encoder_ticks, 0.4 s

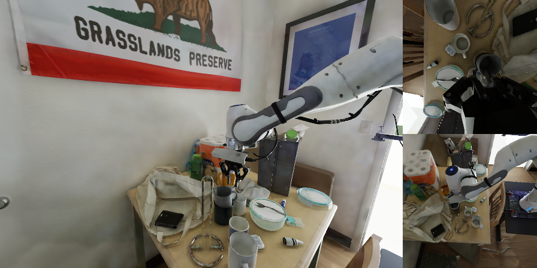R joints 7 26 2 -98 -3 124 81, 660 86 211, 1 -3 -100, 95 31 0, 33. Camera 262 582 563, 77 -60 -20, -61 -79 2
2123,2339,2066,929,2011,3464,2970,33

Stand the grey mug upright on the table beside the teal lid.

2127,2370,2066,941,2034,3478,3020,33
